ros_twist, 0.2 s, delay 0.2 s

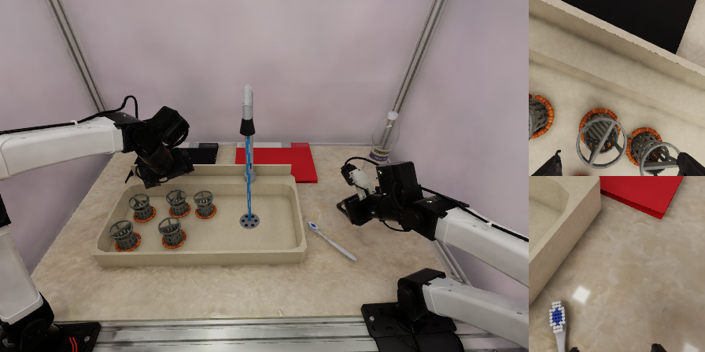R 258 -306 123, 70 30 -65, 44 -90 7, 37. L 362 175 151, 48 0 -88, 33 -93 18, 78. Camera -199 -35 638, 75 -7 -66, -7 -100 2

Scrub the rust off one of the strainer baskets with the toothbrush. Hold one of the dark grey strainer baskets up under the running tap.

right_twist: {linear: {x: -0.050, y: 0.013, z: -0.059}, angular: {x: -0.07, y: 0.22, z: 0.16}}
right_gripper: {position: 0.036}
left_twist: {linear: {x: 0.005, y: -0.072, z: -0.023}, angular: {x: -0.06, y: 0.39, z: 0.11}}
left_gripper: {position: 0.078}
